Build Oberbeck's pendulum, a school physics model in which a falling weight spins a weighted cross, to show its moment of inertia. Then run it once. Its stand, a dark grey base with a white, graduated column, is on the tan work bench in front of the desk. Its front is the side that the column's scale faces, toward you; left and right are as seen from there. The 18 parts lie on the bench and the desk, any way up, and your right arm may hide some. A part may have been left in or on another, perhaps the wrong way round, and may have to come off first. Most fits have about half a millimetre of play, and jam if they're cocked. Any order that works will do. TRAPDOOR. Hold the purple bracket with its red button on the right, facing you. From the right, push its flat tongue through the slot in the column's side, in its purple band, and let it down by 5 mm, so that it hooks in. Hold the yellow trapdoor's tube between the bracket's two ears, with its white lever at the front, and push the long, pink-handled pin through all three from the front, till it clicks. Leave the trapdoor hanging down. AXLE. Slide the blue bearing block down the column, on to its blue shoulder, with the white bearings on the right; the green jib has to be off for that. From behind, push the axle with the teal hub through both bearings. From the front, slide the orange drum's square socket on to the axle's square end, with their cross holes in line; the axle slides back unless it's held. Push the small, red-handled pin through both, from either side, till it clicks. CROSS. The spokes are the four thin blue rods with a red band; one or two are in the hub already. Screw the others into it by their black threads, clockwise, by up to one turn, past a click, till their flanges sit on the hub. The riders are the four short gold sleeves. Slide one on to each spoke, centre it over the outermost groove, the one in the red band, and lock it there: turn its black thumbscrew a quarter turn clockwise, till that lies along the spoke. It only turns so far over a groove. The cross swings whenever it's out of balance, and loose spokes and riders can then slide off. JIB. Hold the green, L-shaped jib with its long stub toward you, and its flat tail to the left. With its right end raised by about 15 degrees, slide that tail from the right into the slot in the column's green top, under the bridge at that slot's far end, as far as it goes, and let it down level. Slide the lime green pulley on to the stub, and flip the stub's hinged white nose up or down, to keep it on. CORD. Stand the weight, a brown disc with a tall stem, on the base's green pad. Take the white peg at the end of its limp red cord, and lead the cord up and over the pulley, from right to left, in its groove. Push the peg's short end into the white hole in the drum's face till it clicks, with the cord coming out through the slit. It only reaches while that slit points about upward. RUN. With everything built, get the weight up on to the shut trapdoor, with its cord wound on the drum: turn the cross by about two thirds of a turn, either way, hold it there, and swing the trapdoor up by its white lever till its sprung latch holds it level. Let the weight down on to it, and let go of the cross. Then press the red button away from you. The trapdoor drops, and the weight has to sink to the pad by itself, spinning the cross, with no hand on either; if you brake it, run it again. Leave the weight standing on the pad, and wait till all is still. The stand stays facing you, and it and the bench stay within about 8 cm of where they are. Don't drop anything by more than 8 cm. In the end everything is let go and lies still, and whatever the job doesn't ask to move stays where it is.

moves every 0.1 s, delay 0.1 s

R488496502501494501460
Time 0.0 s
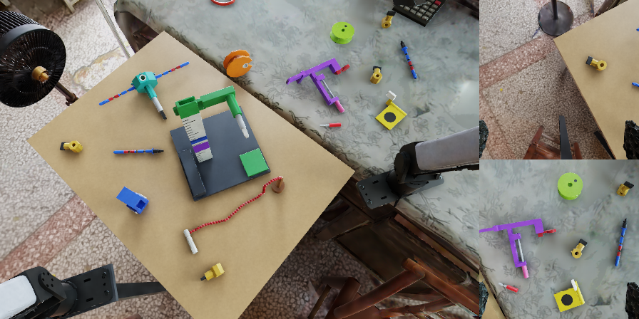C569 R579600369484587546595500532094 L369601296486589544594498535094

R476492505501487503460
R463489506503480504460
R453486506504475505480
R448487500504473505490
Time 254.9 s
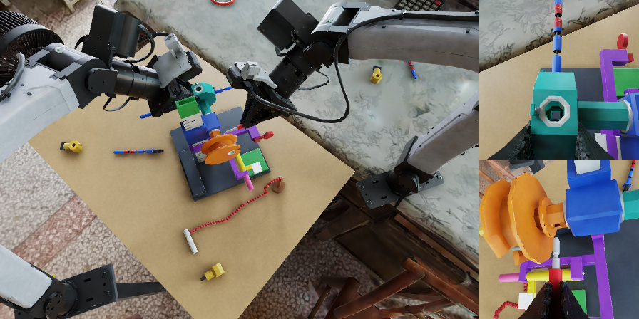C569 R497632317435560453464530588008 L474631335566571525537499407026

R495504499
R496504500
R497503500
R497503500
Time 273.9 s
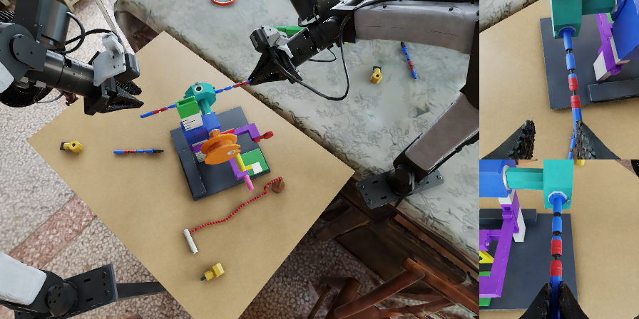C569 R501634346418549470465498594007 L444628329563577513522499402031

L456529496498507506500
L453532495497508505500
L453531494497508504500
R499487499 L453535495499508502500
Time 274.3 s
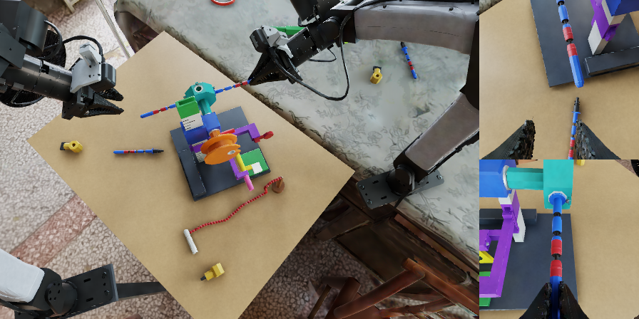C569 R501634346418549470465498594007 L432632327564576508513499401031

R498475498 L454537496501508501500
R497468498 L458537496501507501500
R493460496 L464546492499506500500
R491455494501500501508 L470553489497505499500
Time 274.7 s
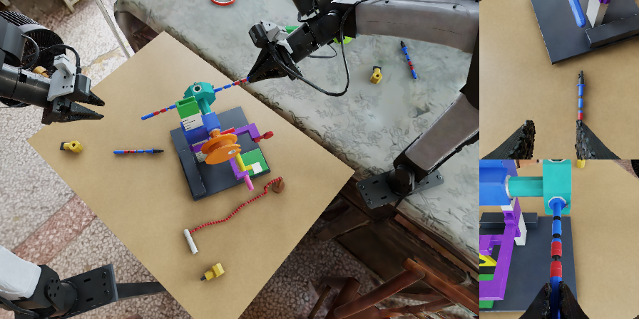C569 R500630346419549469464499593007 L421637327568573506505504400031

R491457493 L476552488496504499500
R487456490 L484554491497502500500
R484456488 L491556492498500501500
R483459488 L494554493497499502500
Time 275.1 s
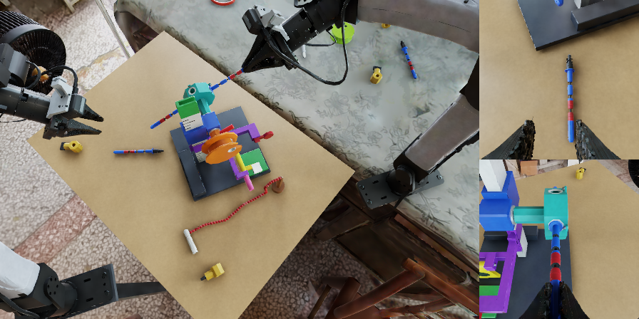C569 R497621346419549469464499593007 L419649323573568501500501400031

R478460485 L500552495497499503500
R478466485 L504546497498498504500
R479472487 L506541496498498505500
R486482492 L503533497497498505500
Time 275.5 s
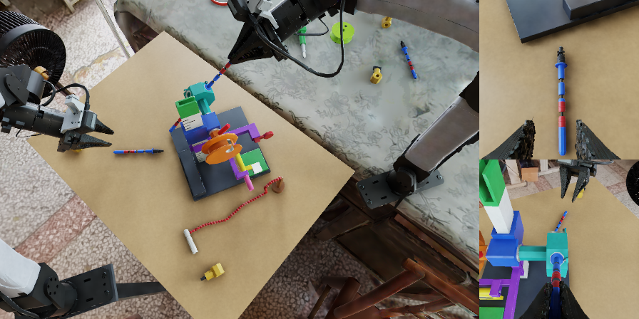C569 R490610341418548469463496593007 L422659320575566500499501400031

R487488495498503499500 L498526500497497506500
R488491496498503499500 L493522500496496506500
R486490495 L492522498495496506500
R486490495 L493522496494496506500
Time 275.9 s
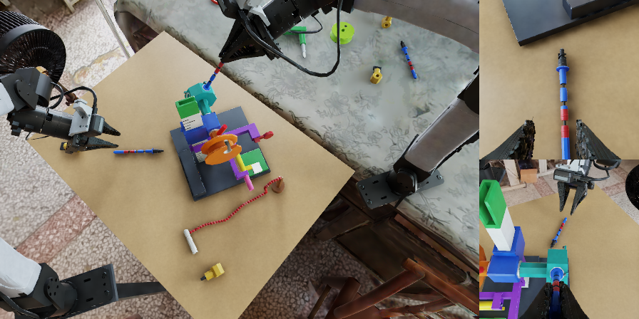C569 R487608340418548470464497593007 L423660321575566501498504400031

R486490495 L493522495494496506500
R487491496 L493519496494497506500
R487492496 L492514498496498506500
R488492496 L493509500498499505500
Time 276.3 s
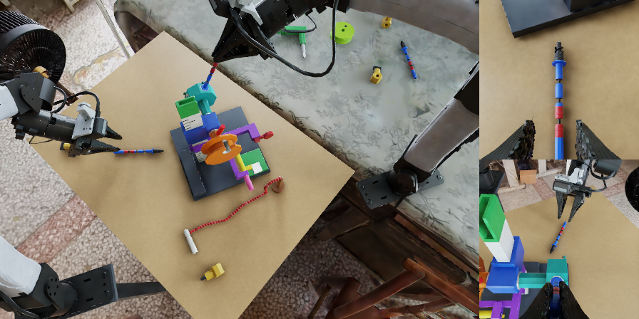C569 R484606339418548470464498593007 L423664320574568500501499400031

R490493497 L495504499499499503500
R492494498 L497502499
R494495498 L498501498
R494495499
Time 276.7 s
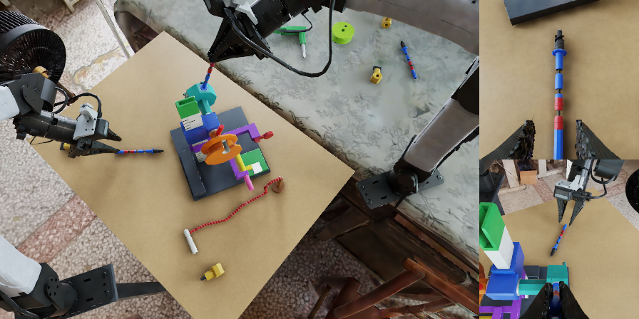C569 R483606338418548470464498593007 L422665320571570499501498400031

R495495499
R495496499
R497496500
R498497500
